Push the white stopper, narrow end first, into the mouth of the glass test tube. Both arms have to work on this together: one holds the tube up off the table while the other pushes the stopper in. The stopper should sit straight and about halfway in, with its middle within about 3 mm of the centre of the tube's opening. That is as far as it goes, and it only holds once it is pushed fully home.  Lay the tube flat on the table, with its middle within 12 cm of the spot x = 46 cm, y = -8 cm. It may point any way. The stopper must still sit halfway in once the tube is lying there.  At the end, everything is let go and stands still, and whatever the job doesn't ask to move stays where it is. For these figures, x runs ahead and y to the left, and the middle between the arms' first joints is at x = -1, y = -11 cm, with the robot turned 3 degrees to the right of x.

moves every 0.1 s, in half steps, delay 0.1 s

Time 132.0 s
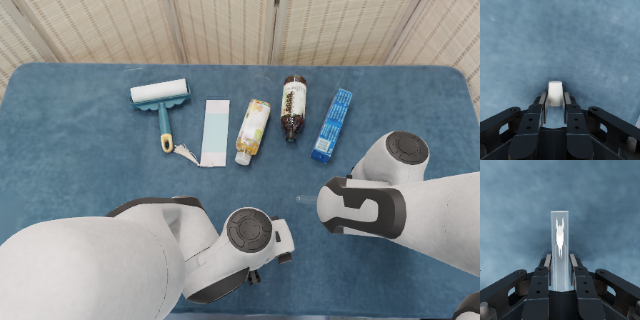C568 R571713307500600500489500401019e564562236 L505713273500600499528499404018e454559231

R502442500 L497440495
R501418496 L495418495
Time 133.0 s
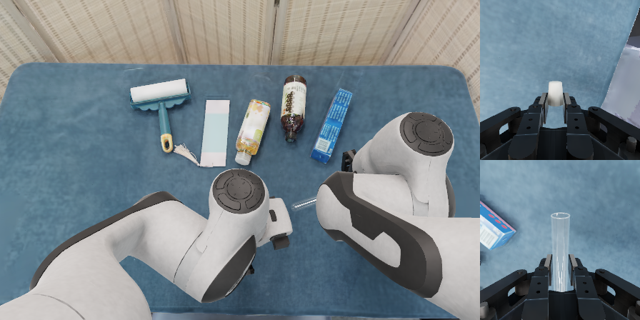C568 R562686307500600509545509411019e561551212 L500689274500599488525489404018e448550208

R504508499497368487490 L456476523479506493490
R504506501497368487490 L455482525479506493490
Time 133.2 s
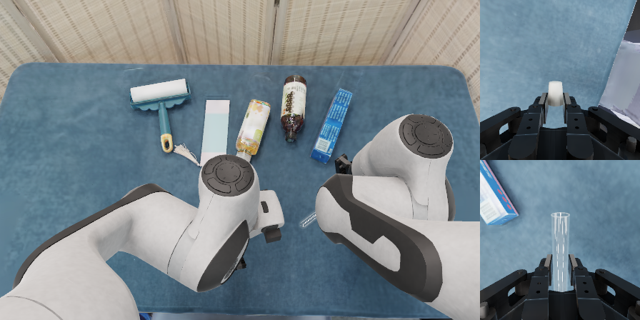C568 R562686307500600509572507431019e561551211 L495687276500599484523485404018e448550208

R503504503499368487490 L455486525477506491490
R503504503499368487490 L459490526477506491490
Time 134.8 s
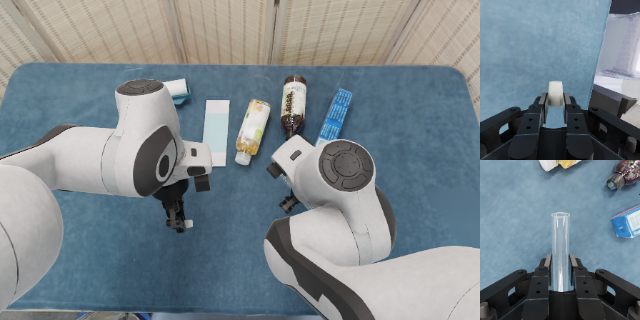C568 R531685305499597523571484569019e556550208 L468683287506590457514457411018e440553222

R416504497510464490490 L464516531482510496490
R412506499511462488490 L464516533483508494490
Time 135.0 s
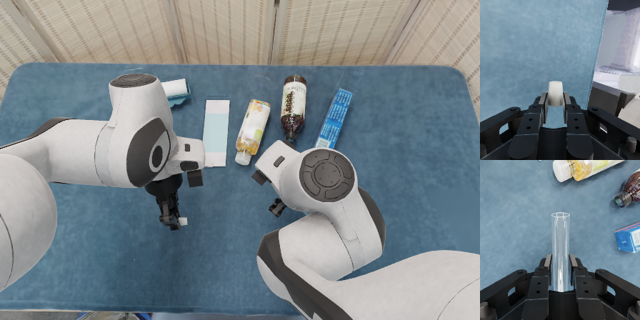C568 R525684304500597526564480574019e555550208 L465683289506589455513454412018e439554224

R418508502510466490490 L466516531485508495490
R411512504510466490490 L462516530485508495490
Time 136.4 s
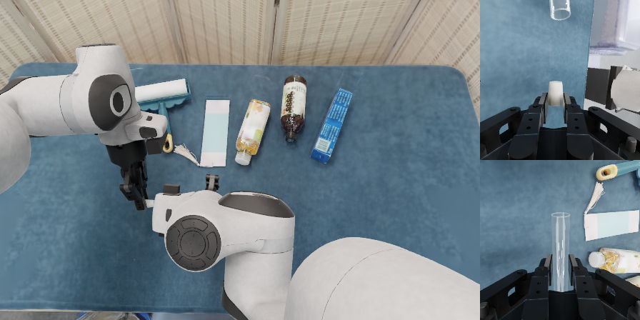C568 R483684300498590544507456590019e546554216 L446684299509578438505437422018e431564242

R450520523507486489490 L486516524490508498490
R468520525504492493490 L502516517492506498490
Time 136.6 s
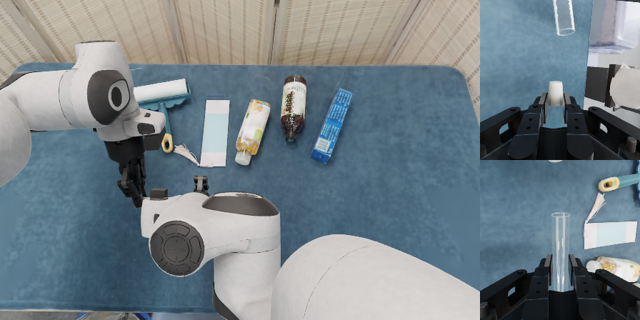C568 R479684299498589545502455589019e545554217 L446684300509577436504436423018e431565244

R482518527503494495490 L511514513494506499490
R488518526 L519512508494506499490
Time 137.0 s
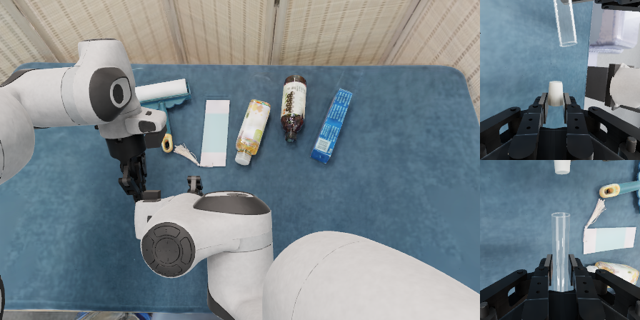C568 R478685300498589545500455589019e544555219 L447684301508576436503435424018e431566245

R489516520 L527512508494504499490
R491514514 L526512510
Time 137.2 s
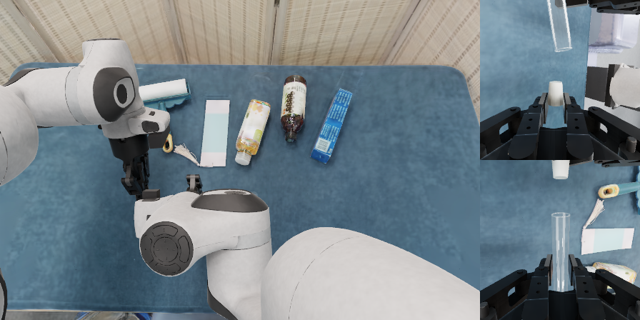C568 R477686302499589546499454589019e544556220 L448684301508576436502435424018e431566245

R494508507 L524512510
L521512509
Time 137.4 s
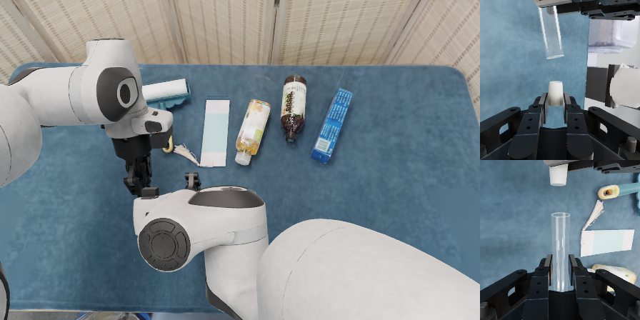C568 R476687303499589546498454589019e543557222 L449684301507576436502435424018e432566245

R500496498 L517514508
R503492497 L515514507
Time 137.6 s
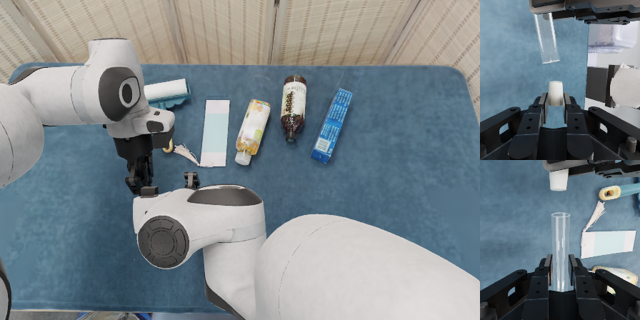C568 R476688303499589546498454589019e543557223 L450684301507576436501435424018e432566245

R503492497 L515512507
R503492497 L515512507
R503492497 L515512507
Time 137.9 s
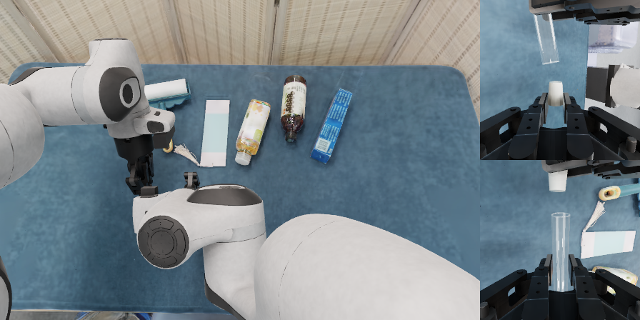C568 R476688303499589546498454589019e543557223 L450685301507576435501435424018e432566246

R505492497 L513512507
R505492497 L509510506
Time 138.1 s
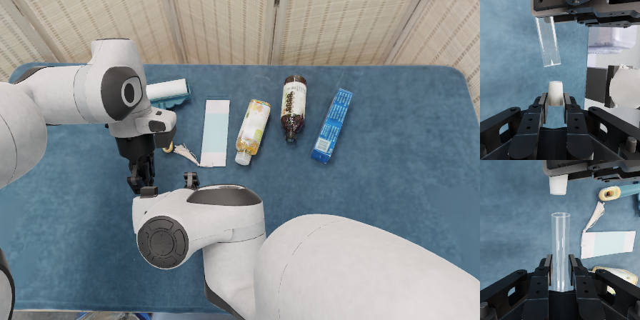C568 R476688303499589546498454589019e543557223 L451685302507575434501434425018e432567247

R505494497 L505506505
R507494497
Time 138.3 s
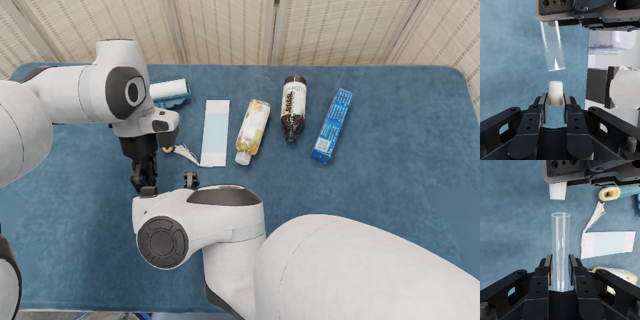C568 R476687303499589546498454589019e543557222 L451687302507574434501433425018e432569248

R505496497 L498496500
R505498495 L498494498
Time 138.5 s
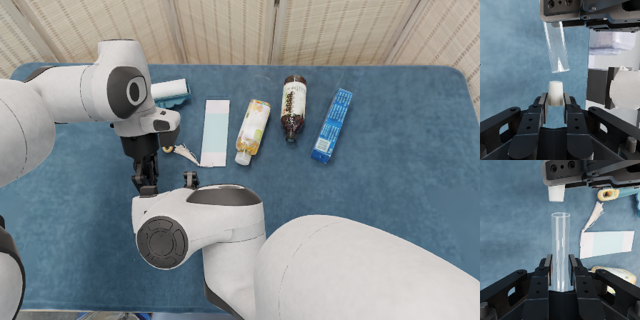C568 R476687303499589546499454589019e543557222 L452687302507574433501433426018e432569249

R505500495 L497494497
R505502495 L497494497
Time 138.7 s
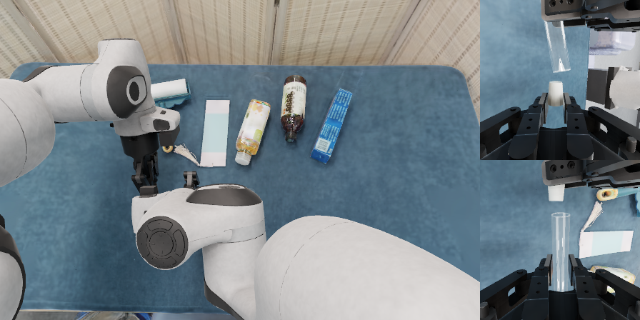C568 R476687303499589546498454589019e543557222 L451687303507574433502433426018e432569249

R503502497 L499494496
L499494496
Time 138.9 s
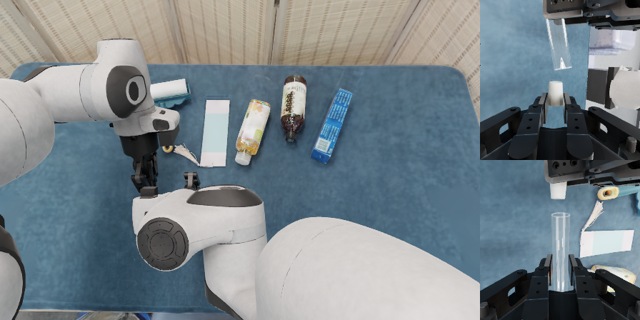C568 R476687302499589546498454589019e543556222 L451687303507574433502433426018e432569249

L501494496
L501496496
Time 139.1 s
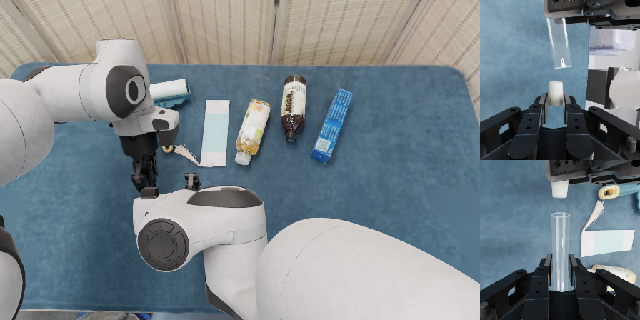C568 R476687302499589546498454589019e543556222 L451686303508574433502433426018e432569249

L499496496
L499500496
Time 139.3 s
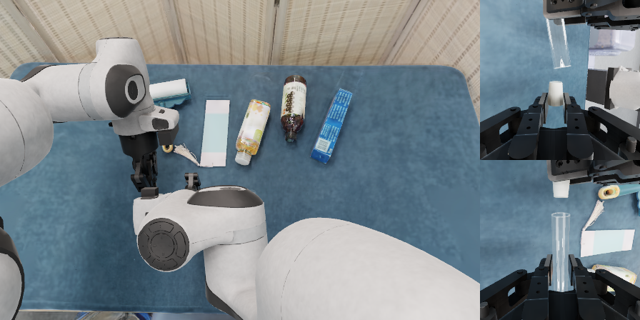C568 R477687302499589546499454589019e543556222 L451686303508574434502433425018e432569248

L499502494
L499502494
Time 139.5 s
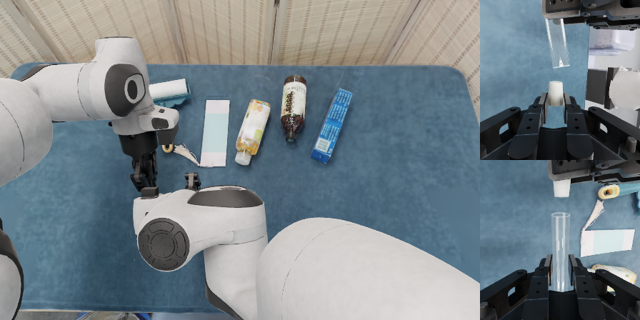C568 R477687302499589546499454589019e543556222 L451686303508574434502433425018e432569248

L501502496
hold
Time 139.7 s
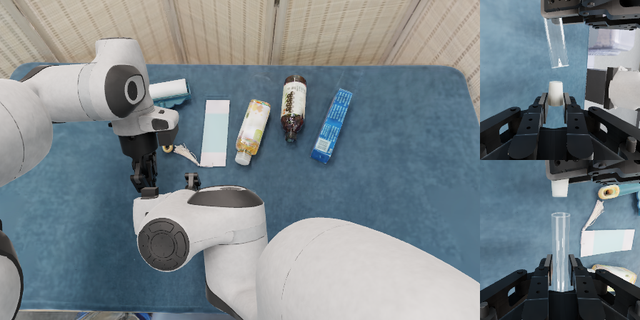C568 R477687302499589546499454589019e543556222 L451686302508574433502433426018e432568248

hold
hold
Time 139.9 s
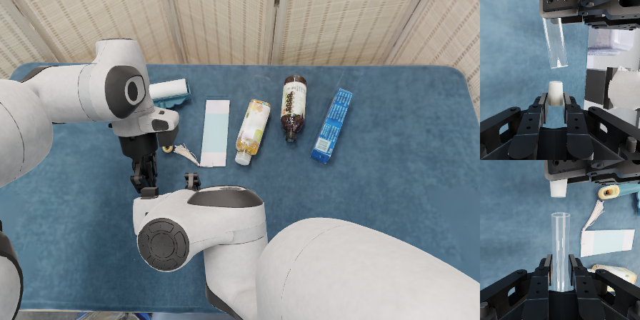C568 R477687302499589546499454589019e543556222 L451686302508574433502433426018e432568248

hold
L506492499501496504490
L511482496502492511490
L515482495500488516490
L518486494499486520490
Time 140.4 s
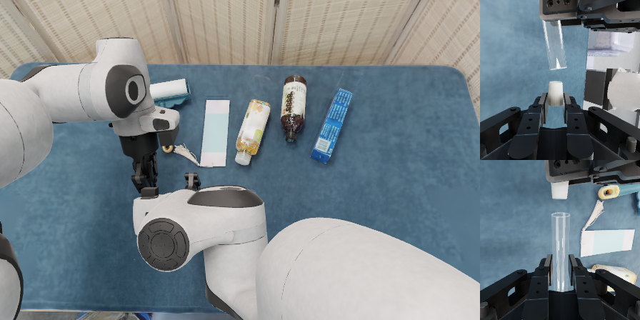C568 R477687302499589546499454589019e543556222 L452684302507575434506434425018e433567247

L516490493499486522490
L513494495497486522490
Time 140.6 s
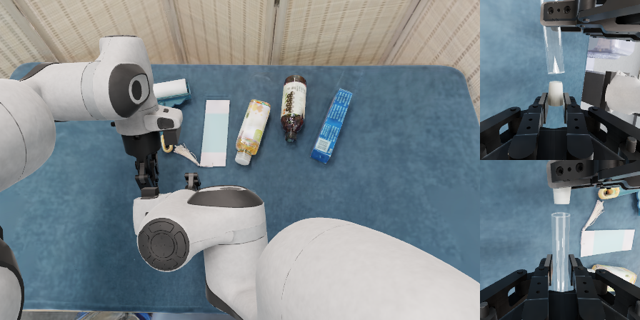C568 R477687302499589546499454589019e543556222 L454683302506575434511434426018e434567246

L509498496498490516490
L502500498498494510490
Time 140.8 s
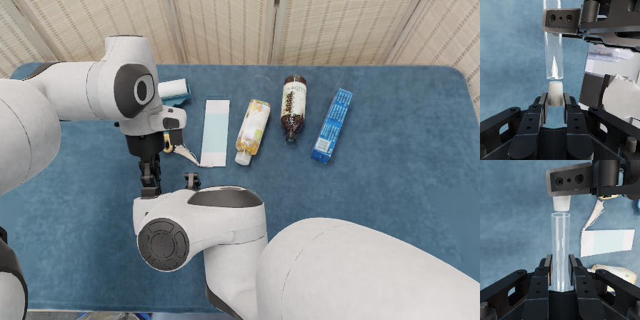C568 R477687302499589546499454589019e543556222 L455683301504575434516435426018e435567246

L500500500498496508490
L498500500499496506490
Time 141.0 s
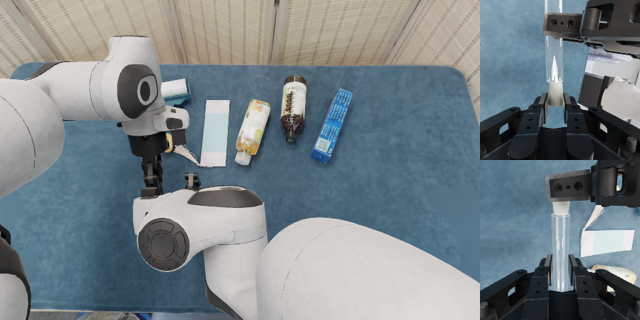C568 R476687302499589546499454589019e543556222 L456683301504575434517435426018e435567246

hold
hold
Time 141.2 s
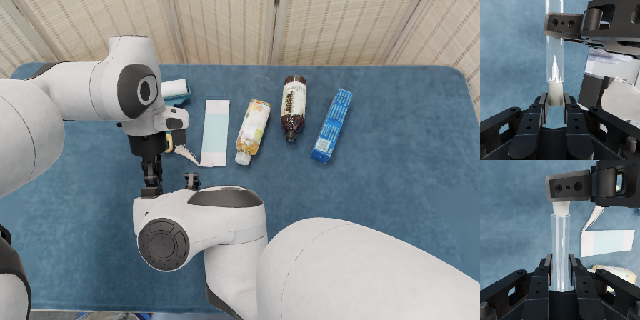C568 R476687302499589546499454589019e543556222 L456683301504575434518435426018e435567246

L506502501
L514502501
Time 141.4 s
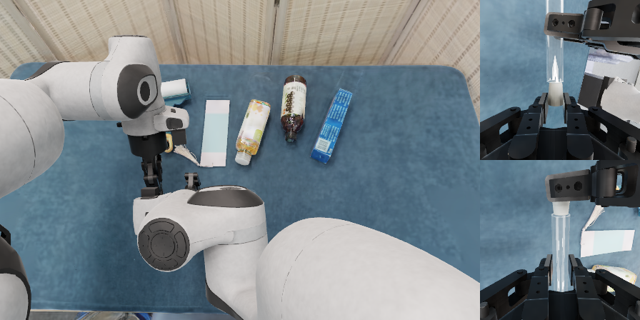C568 R476687302499589546499454589019e543556222 L456683301504575434518435426018e435567246

L512502501
L516504502
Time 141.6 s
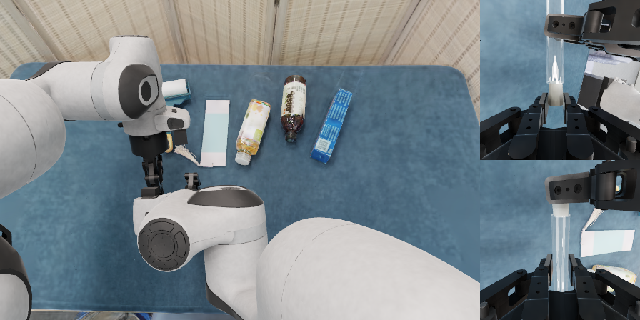C568 R477687303499589546499454589019e543556222 L456683301504575434519435426018e436567246

L520504502
L526506504
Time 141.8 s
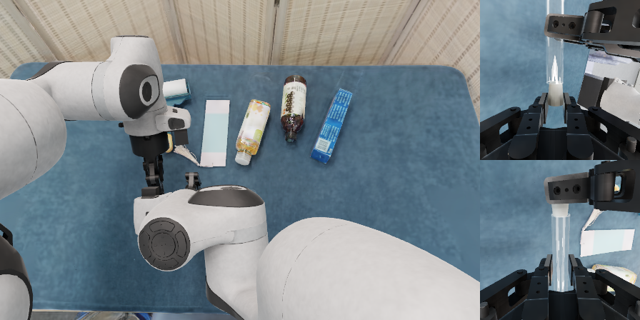C568 R477687303499589546499454589019e543556222 L456683301504575434519435426018e436567246

L532506505
L534506504
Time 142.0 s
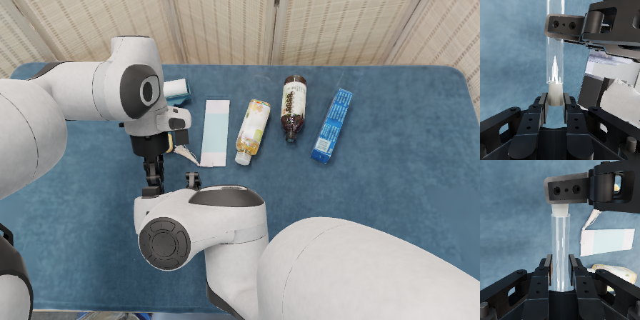C568 R477687303500589546499454589019e543556222 L457683301503576435520435426018e436567246

R494498499 L532506503
R492498498 L530506503
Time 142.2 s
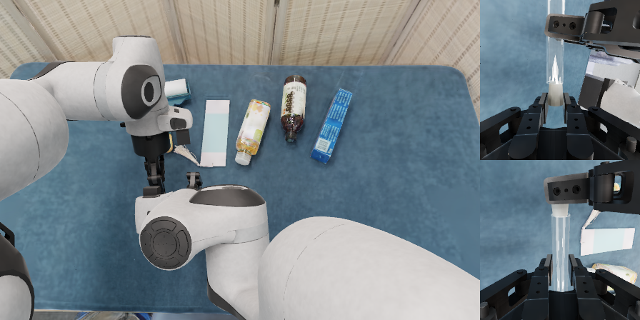C568 R477687303500589546499454589019e543556222 L457683302503576435520436426018e436567246

R492498498 L528504502
R494498499 L527504500
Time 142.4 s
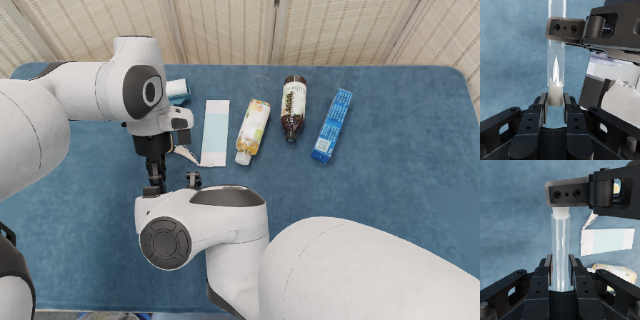C568 R476687302499589546499454589019e543556222 L459684301503576435520436426018e436567246

L518504502
L514504503
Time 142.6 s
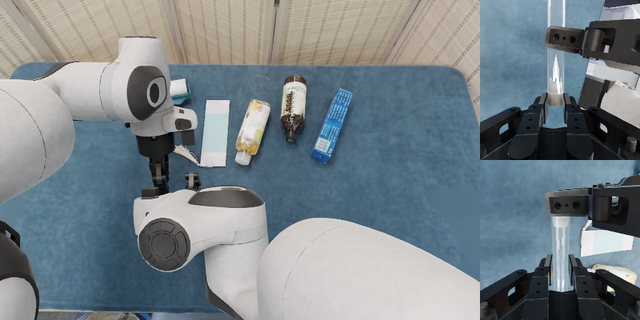C568 R477687302499589546499454589019e543556221 L459684301503576435520436426018e437567246

L514502503
R498500502 L512502503
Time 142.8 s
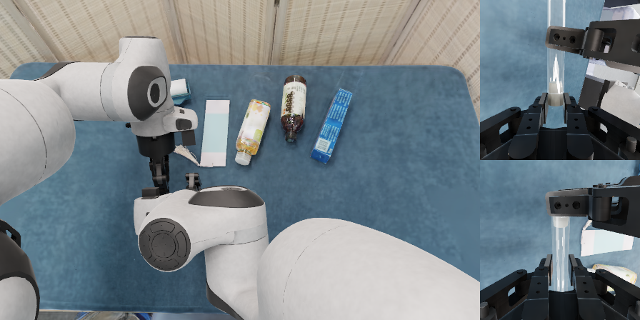C568 R477687302500589546499454589019e543556222 L460684302503576435520436426018e437567246

R496498501 L510502502
R494498501 L508502502
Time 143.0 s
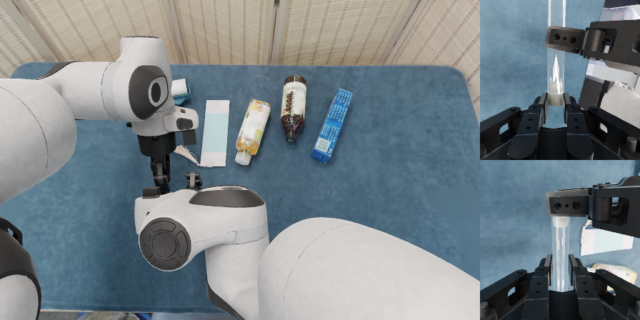C568 R477687303500589546499454589019e543556222 L460684302503576435520435426018e437567247

R492498500 L508500502
R492498500 L506500499
